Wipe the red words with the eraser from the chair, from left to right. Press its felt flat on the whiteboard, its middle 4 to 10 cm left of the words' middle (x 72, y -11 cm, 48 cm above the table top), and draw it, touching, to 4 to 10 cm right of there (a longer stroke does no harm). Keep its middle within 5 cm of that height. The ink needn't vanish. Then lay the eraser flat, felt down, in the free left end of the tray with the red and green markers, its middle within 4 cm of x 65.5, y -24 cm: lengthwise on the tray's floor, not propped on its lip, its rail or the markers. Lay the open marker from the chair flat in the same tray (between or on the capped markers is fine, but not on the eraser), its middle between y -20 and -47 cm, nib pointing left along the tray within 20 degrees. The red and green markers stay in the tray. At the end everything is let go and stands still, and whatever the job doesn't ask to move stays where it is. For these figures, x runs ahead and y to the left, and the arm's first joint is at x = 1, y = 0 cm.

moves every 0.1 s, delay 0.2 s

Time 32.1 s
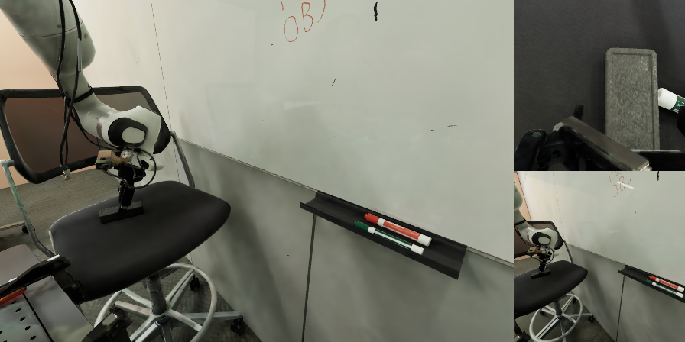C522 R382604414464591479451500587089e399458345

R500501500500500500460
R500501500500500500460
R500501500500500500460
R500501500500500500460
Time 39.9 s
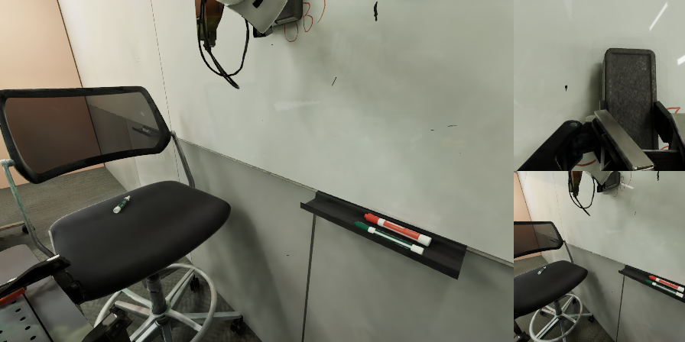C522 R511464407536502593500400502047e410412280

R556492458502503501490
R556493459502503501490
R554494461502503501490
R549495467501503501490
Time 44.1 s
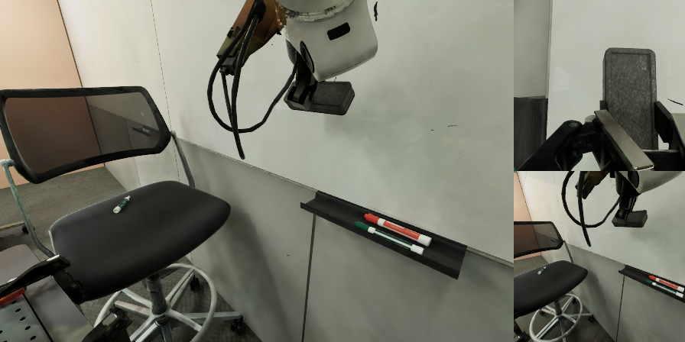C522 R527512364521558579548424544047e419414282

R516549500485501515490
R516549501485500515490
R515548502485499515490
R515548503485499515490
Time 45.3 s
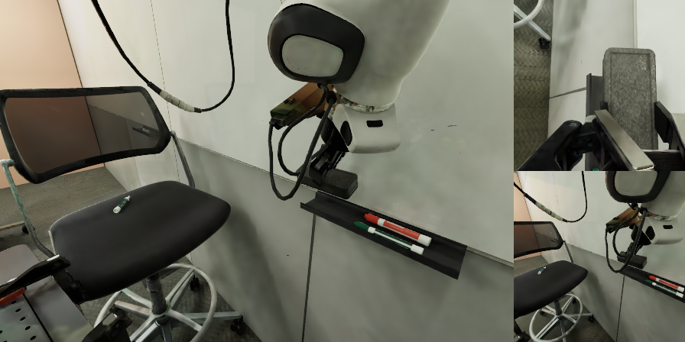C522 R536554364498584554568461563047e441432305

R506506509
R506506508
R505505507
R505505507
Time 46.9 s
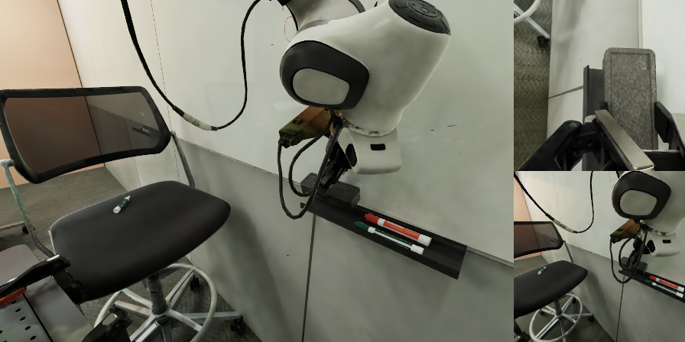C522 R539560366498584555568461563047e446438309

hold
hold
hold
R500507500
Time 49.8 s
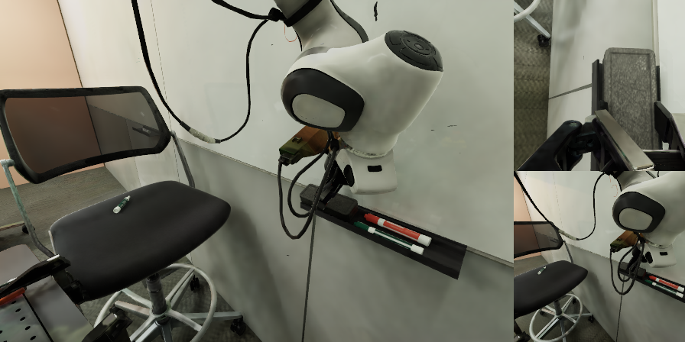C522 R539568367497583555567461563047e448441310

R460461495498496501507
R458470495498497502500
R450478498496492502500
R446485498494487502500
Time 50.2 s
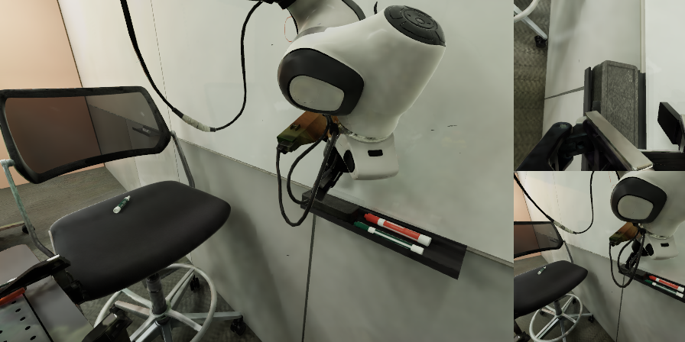C522 R536559368497583556565459564060e445437308

R443490500492483502500
R440492502492481501500
R439493504493480502500
R438494504494479502500
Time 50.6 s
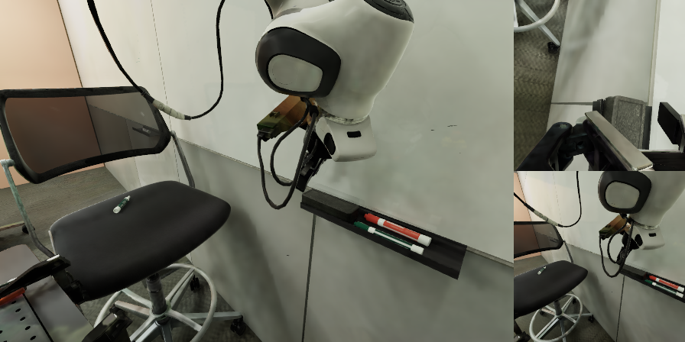C522 R525557371491585551555462574060e440432307

R438495504494478501500
R439496503494478501500
R439496503494478500500
R439497504494478500500
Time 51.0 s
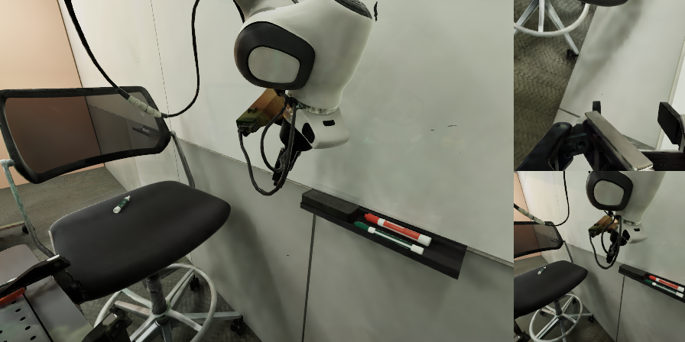C522 R511557376482588544539465585060e435429308

R440497503494478500500
R441498503494478500500
R442499502494478499500
R443500502494478499500
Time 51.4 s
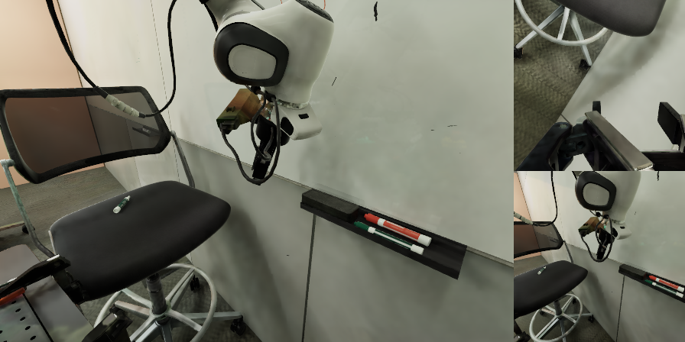C522 R498558380477590536522468592060e431428309

R444501502494478498500
R445501502494477498500
R446502501495477497500
R448502501495478497500
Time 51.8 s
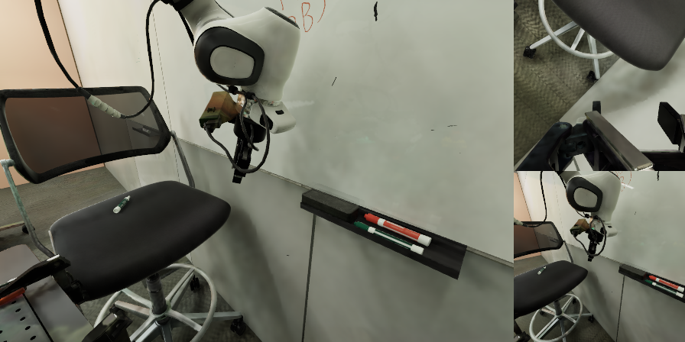C522 R483560386472592526498473596060e426427311

R449503501495478496500
R451504501495478495500
R452504502496478495500
R453505502496478494500
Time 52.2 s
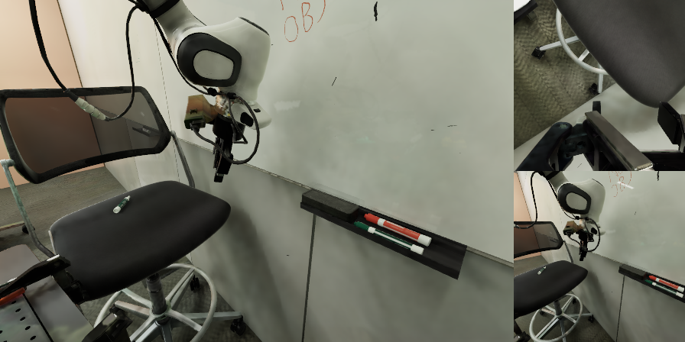C522 R468562391470594517477476594060e423427313

R455506502497478494500
R456508502497478493500
R457509502497478493500
R458511503497478493500
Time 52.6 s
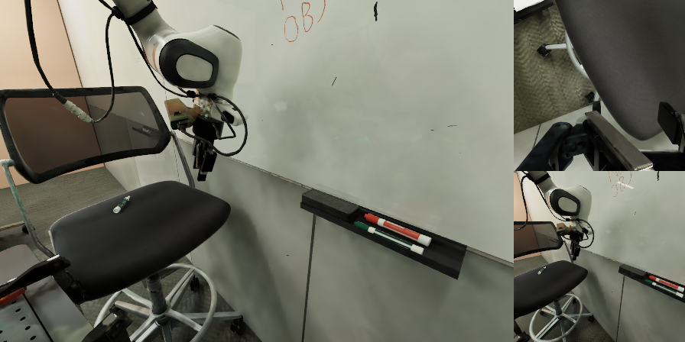C522 R456563396471595510459478588060e419427315

R459512503497478493500
R460514504498478493500
R461516505498478493500
R462516505498478493500
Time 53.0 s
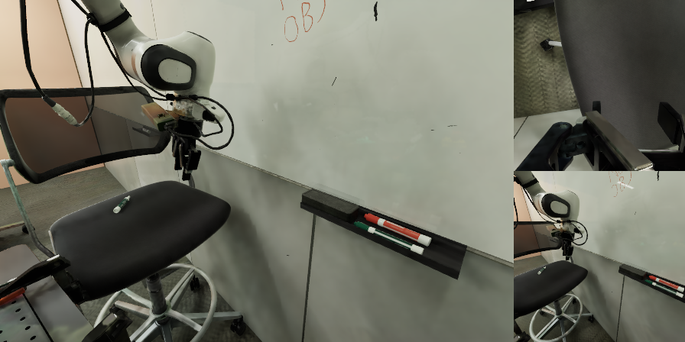C522 R443566400475597503440482578060e415427317

R462517506499478493500
R463517508499478492500
R464517510499477492500
R464517511500477492500
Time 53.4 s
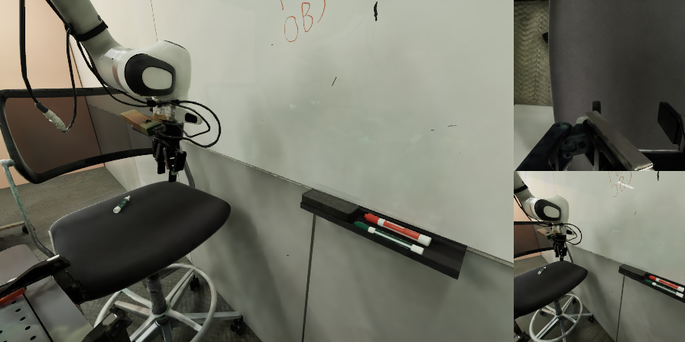C522 R430570404480598499424485563060e410429321

R465518512500477493500
R466518513500477493500
R467519513501477493500
R467520514501477493500
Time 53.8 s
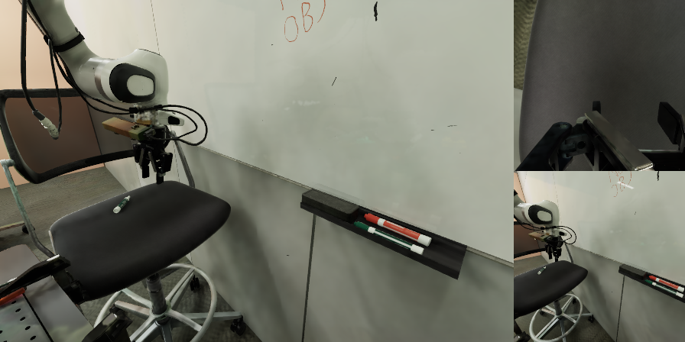C522 R417574408485599496411489545060e406431324

R467521514502477493500
R467522514502477493500
R467523514502477493500
R467523514502477493500
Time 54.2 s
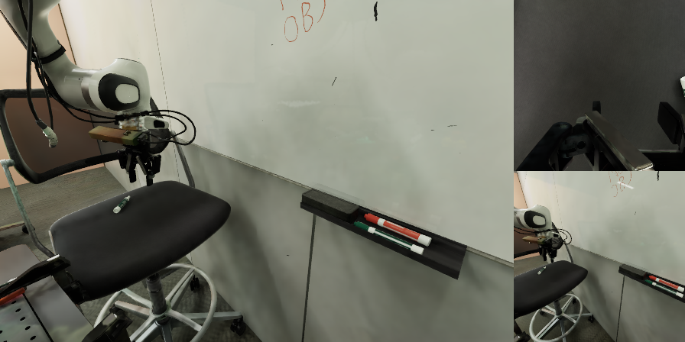C522 R404579414491600497403492521060e401435329

R468524515502477493500
R468525515503477494500
R469527516502483495500
R469528515501489496500
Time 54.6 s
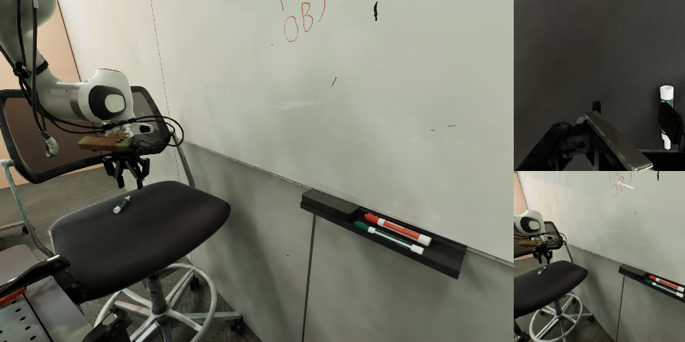C522 R393585418496600499400496502060e396440333

R471530515500493496500
R471532516500496496500
R482524512500498496500
R485524511500499496500
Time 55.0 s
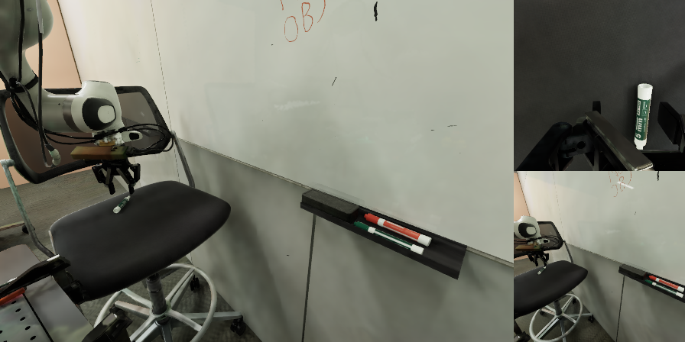C522 R382592422497600500400497491060e392446338

R488523509500499496500
R489522509500500496500
R492517506500500496500
R496517504500500497500
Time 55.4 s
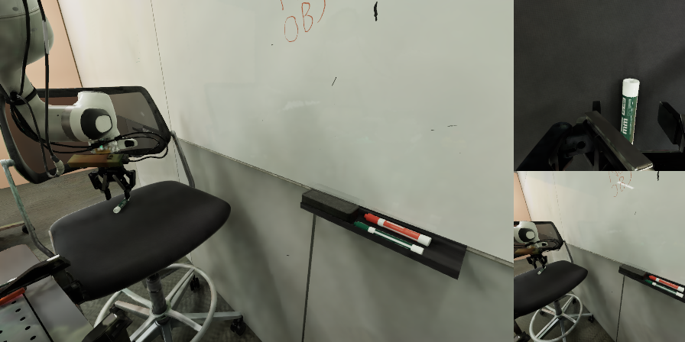C522 R376599425497600500401497489060e388453342

R499516503500500497500
R502516502500500497500
R502515501500500497500
R502514500500500497500
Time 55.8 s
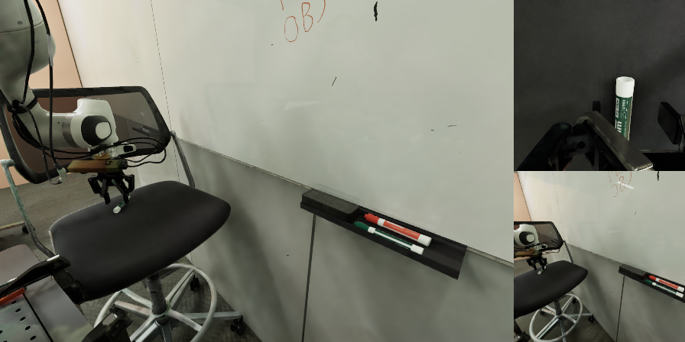C522 R374603426497600500401497489060e387456343

R502513500500500497500
R502512500500500497500
R502511500500500497500
R502508500500500497500
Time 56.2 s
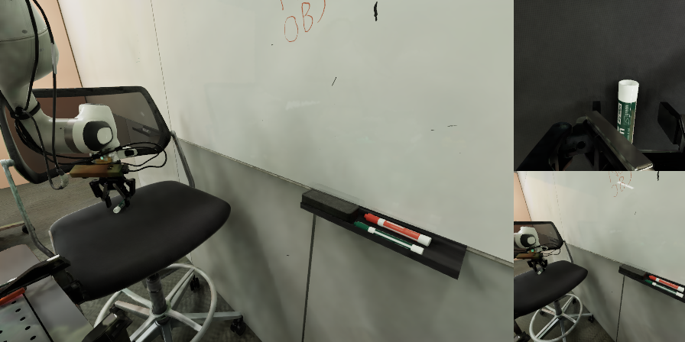C522 R374607426497600500401497489060e387459345

R502505500500500497500
R502503500500500497500
R502501499500500497500
R502501499500500497500
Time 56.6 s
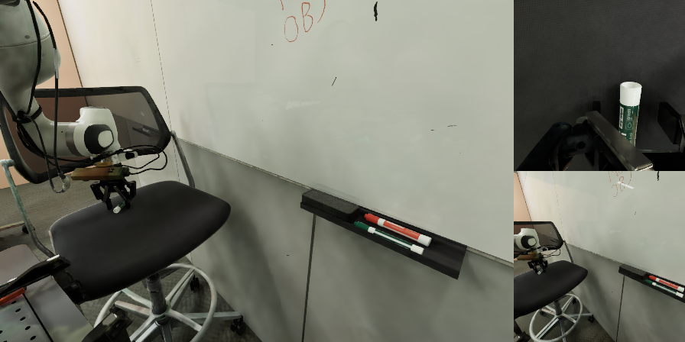C522 R374609426497600500401497489060e387461345

R501501499
R502501499
R502500499
R503500500
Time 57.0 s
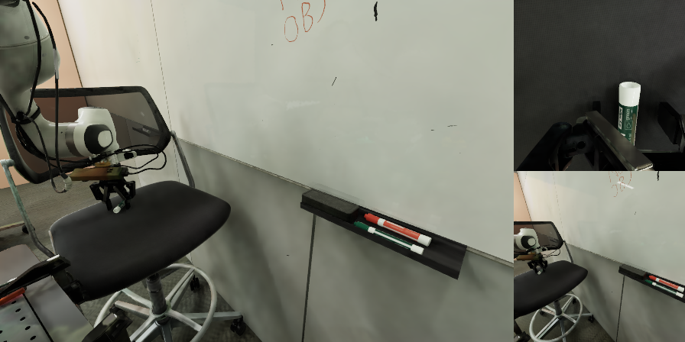C522 R374609426499600500401499490060e386461345

R502499500
hold
hold
hold
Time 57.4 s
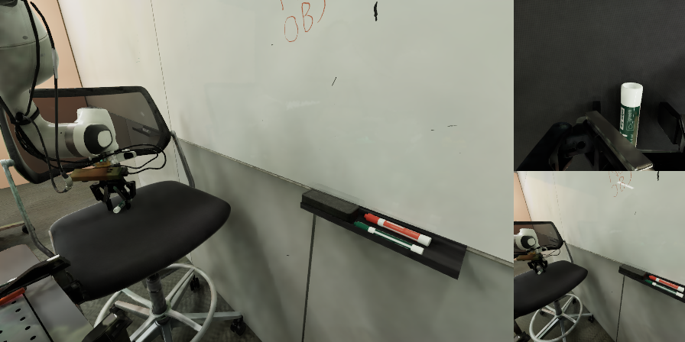C522 R374609426500600500401500490060e386461345

hold
R500500499500500500460
R500500499499500500460
R500500499499500500460
R499501498499500500460
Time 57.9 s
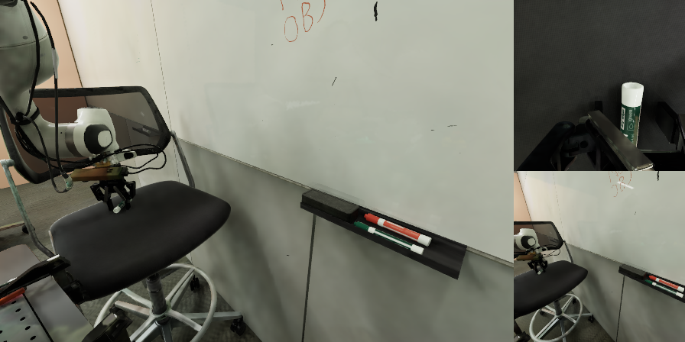C522 R374609427500600500401500489051e386461345

R498502496499500501463
R497502495499500501473
R497503494499500501482
R497503494499500501482
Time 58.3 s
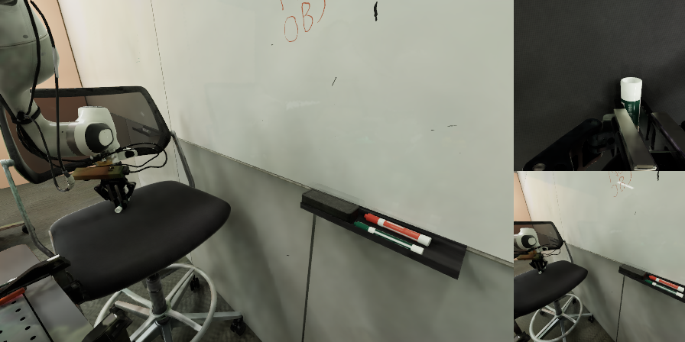C522 R375609428501600501401501490019e386461345

R497503494499500501482
R497503494
R497503495
R497503495
R497503495
R497503495
R498503495
R498503495
R498503495
R498503495
R498503495
R498503495
R498503495
R501488493
R505473491
R518454483499499500490
R532437476499498500490
R546430470499497499490
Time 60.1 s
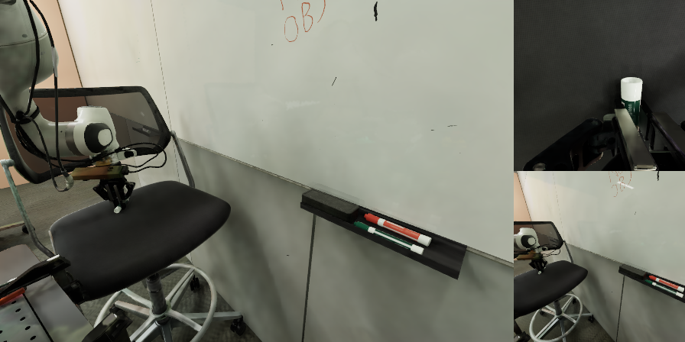C522 R375607426500600501401500489018e386458344

R541442474499497499490
R545446470499496498490
R542455469500495498490
R543460468500494498490
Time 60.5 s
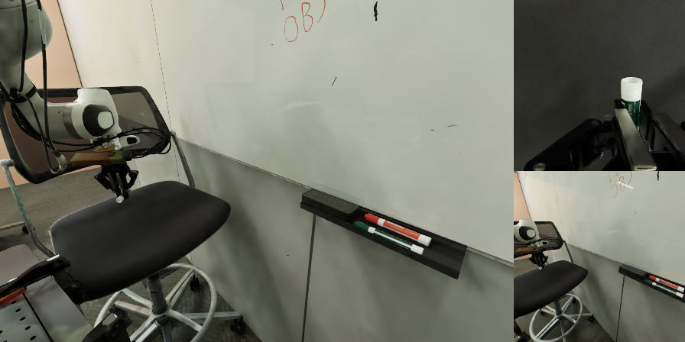C522 R385593421501600500401501489018e390447338

R533468475500495499490
R534469477501495499490
R536468478502494498490
R540468476502494498490
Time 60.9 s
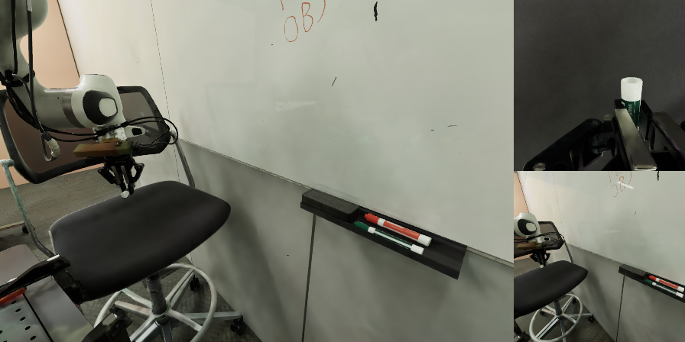C522 R394586414503600499401503485018e394438332

R544466475502494498490
R545466475503494498490
R545467475503494498490
R544468475504494498490
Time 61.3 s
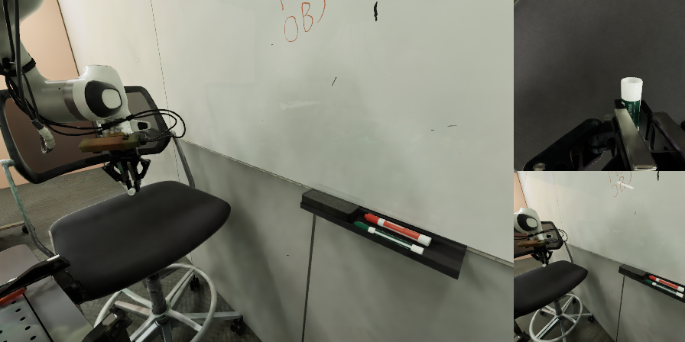C522 R405580408505600498402505481018e397433327

R544469475504493498490
R544470475504493498490
R544471476504493498490
R544472476504494498490
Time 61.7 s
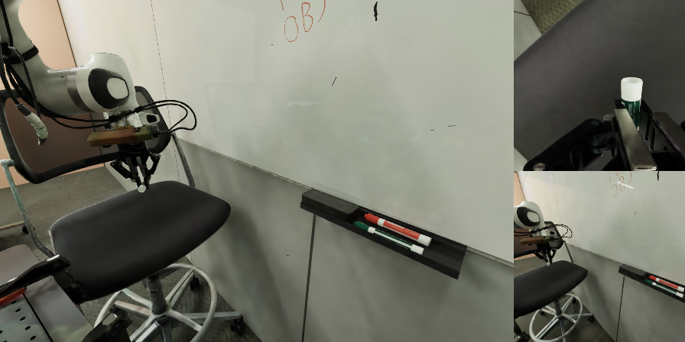C522 R415576401508600498403507477018e401428321

R544473476505494498490
R544474476505494498490
R544474476505493498490
R544474476505493498490
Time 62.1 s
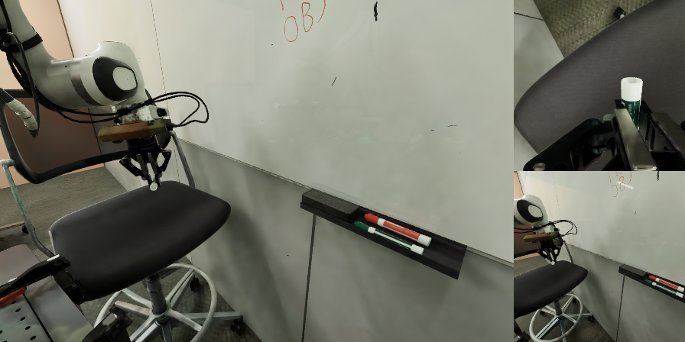C522 R428571394510600499404509473018e404423314

R544475476505493498490
R544476477505493498490
R544476477504494498490
R544477477504494497490
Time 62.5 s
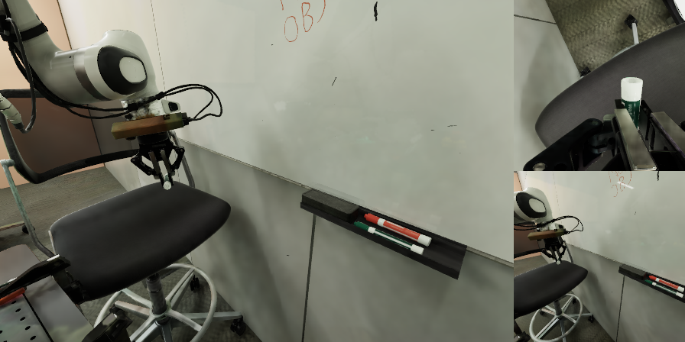C522 R442566386512599501406512468018e408420308

R544477477505493497490
R544478477505493497490
R544479477505493498490
R544480477505494498490
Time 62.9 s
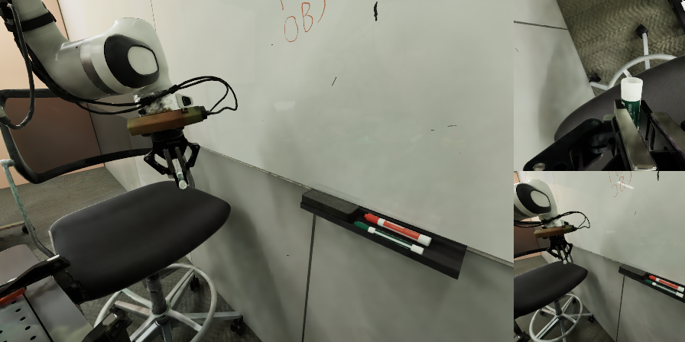C522 R454563380514599502408514464018e410418302

R545480477505494497490
R545480478505493497490
R545481478505493497490
R545481478505493497490
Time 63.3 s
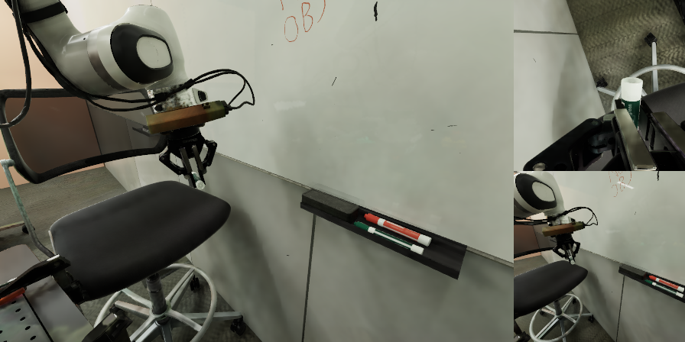C522 R465560373515599504409516460018e413417298

R545482478505494497490
R544483478505494497490
R544483479505494498490
R544484479506494498490
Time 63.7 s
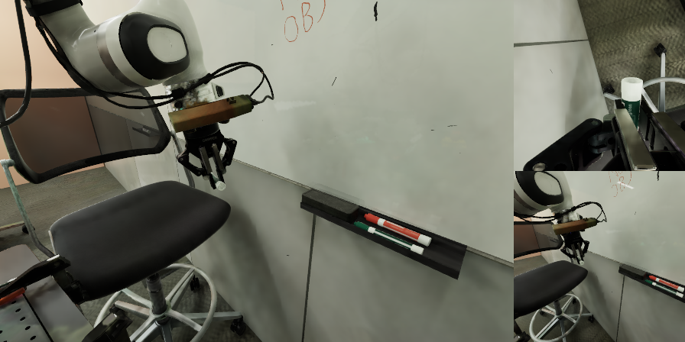C522 R480557365518598505413518455018e415416295

R545484480506494498490
R547484481505494497490
R548484481505495496490
R550484483505495496490
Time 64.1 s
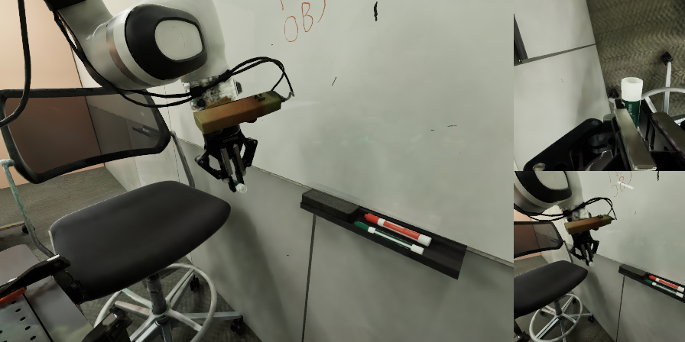C522 R490556359518598508415520452018e417416293

R551486483505495496490
R553488483504494496490
R554490483504494495490
R555492484504495495490
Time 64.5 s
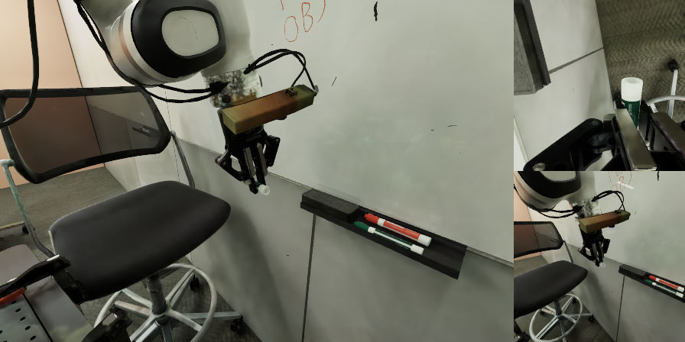C522 R501553352519598511417522449018e419416292

R555494485503495495490
R556495485503495495490
R557496485503495495490
R557496485503495496490
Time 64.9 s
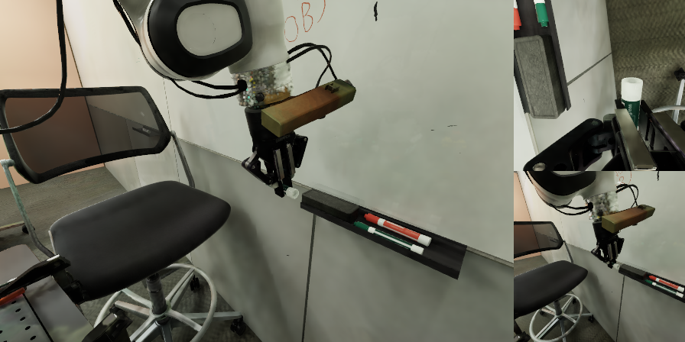C522 R515552345520597514420525445018e424418292

R558497484503494496490
R557497484503494496490
R556498485503494497490
R556499485503495497490
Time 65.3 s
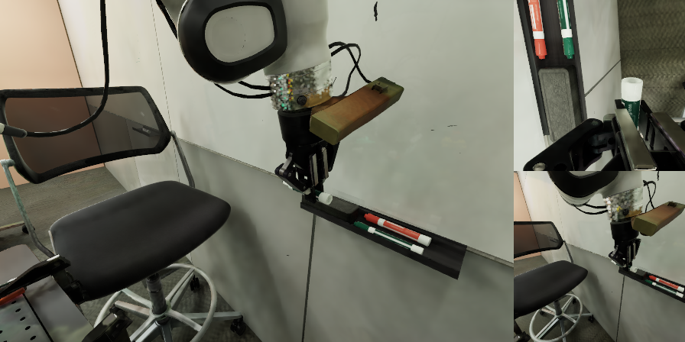C522 R527552340523596517423528442018e429420294

R556500486503495497490
R556501486503495497490
R556502487503495498490
R557503488503495498490
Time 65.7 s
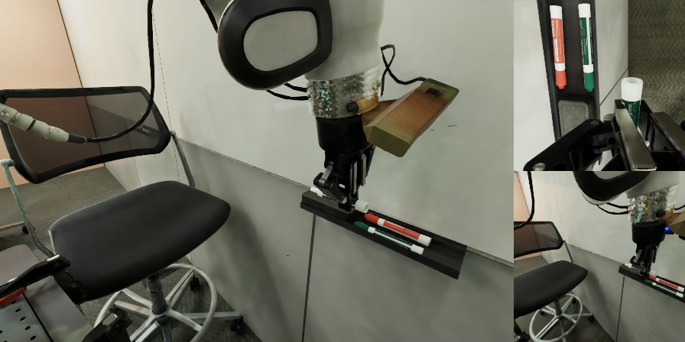C522 R542553334524595519427531439018e437424294

R557504488503495498490
R558506489503496498490
R558508490503497498490
R545505495503498499490
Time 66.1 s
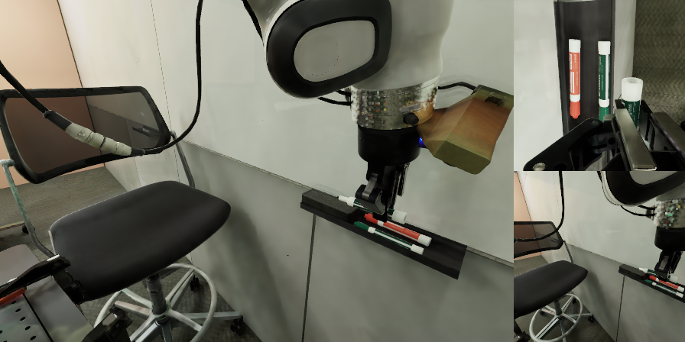C522 R554555330524595521429532437018e444429295

R542506497503499499490
R539505499503499499490
R538504499503499498490
R531501498503499498490
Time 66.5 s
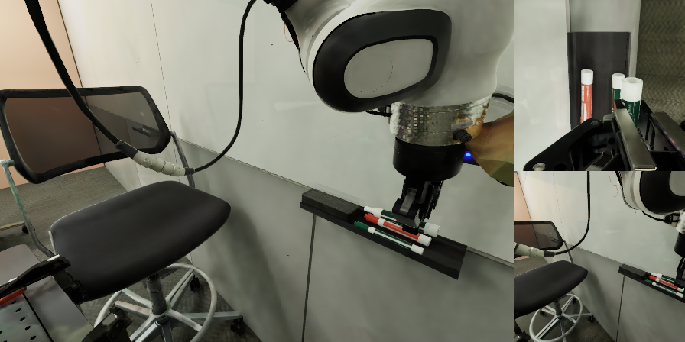C522 R564559327524595521430532436018e452435295

R529502498503499498490
R526501499503499499490
R524500500503499499490
R523499500503499499490
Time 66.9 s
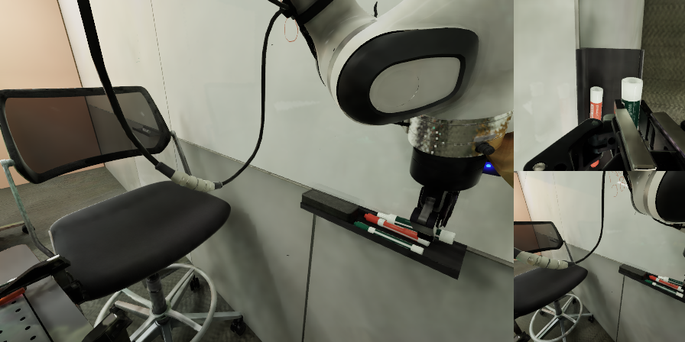C522 R571563326524595521430532436018e457441295

R522498500503499499490
R521498499503499498490
R520498499503499498490
R520498499502499498490
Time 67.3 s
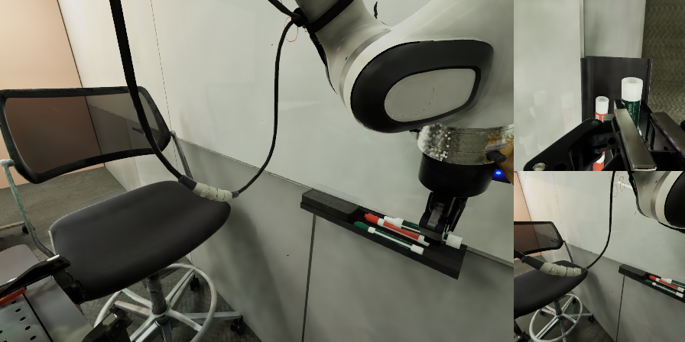C522 R574564326524595521430532436018e459443296

R517496499502499499490
R515494499503499499490
R513493498503499499490
R512492498503499499490
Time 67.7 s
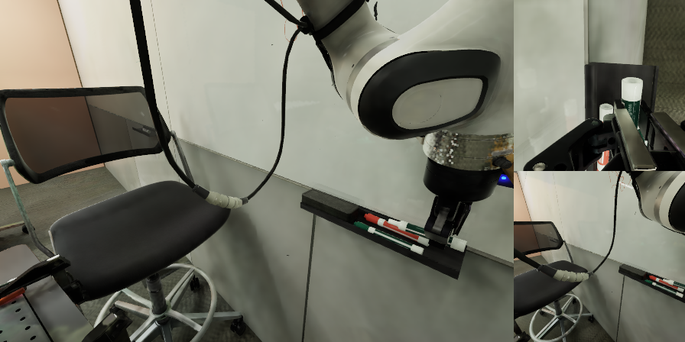C522 R576566326524595521430532436018e461446296

R511491498502499498490
R510491499502499498490
R509492499
R505495499
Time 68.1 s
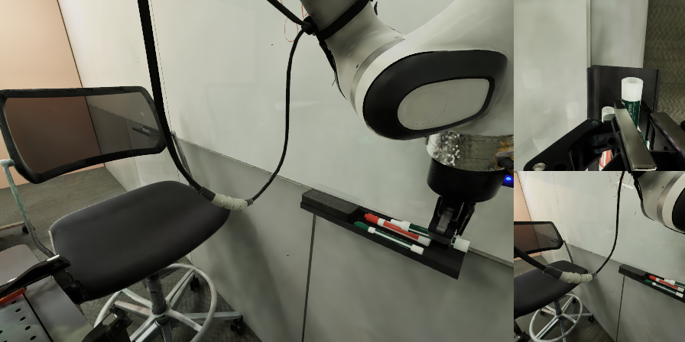C522 R577566326525594522430533436018e461446296

R502498500
hold
hold
hold
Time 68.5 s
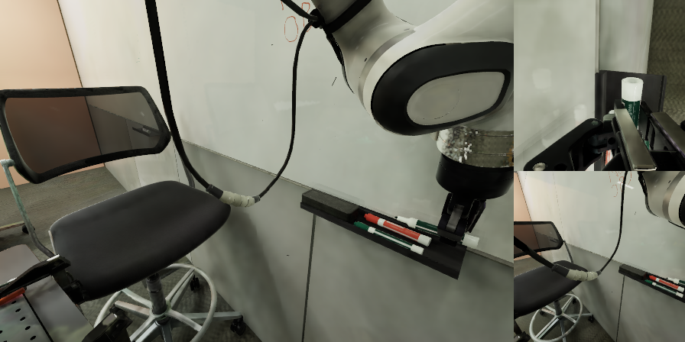C522 R579564326525594523431535436018e462446295

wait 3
R501506500
R501511500
R502514500
R503514501
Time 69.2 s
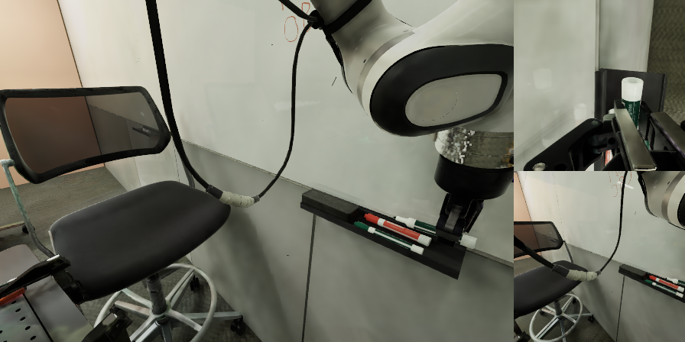C522 R579565326525594524431534436018e462447295

R504510501
R505508500
R505507500
R505507499
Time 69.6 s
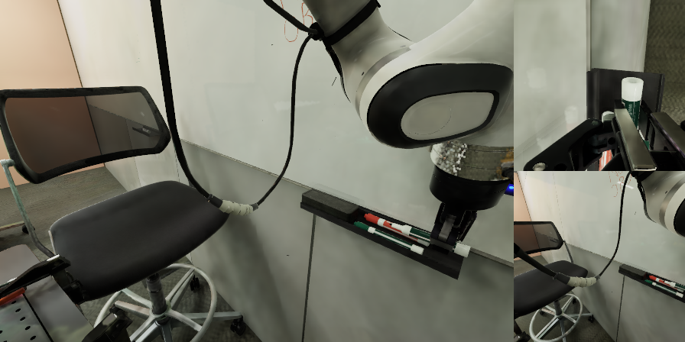C522 R578569326523594523431533436018e463448296

R505508498
R505506498
R506504499
R506501499
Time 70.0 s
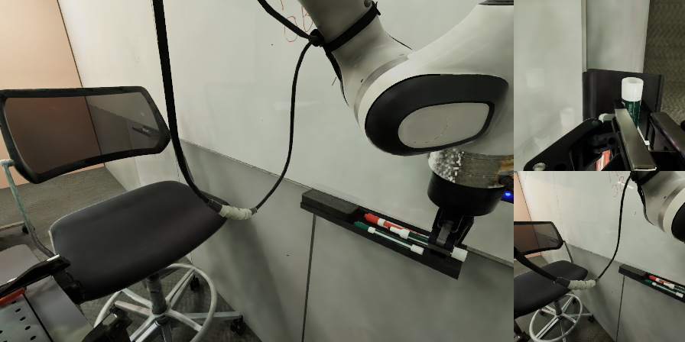C522 R577571326523594523431533436018e463449296

R506500500
R506499500
R506499499
R504500499
